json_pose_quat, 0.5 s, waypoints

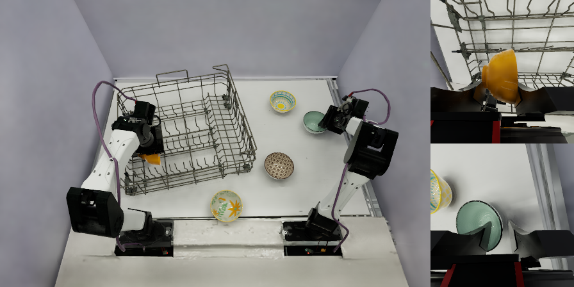R 455 -449 38, 71 4 -70, -24 -93 -29, 41. L 255 288 154, 33 12 -94, 19 -98 -6, 57. Camera -172 46 966, 50 0 -87, -1 -100 0
{"right": {"position": [0.455, -0.449, 0.038], "rotation": [0.089, -0.908, 0.167, -0.375], "gripper": 0.041}, "left": {"position": [0.255, 0.288, 0.154], "rotation": [0.045, -0.980, -0.090, -0.173], "gripper": 0.057}}

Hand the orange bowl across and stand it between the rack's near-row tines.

{"right": {"position": [0.463, -0.454, 0.045], "rotation": [0.087, -0.903, 0.173, -0.384], "gripper": 0.043}, "left": {"position": [0.255, 0.289, 0.130], "rotation": [0.054, -0.987, -0.086, -0.122], "gripper": 0.016}}
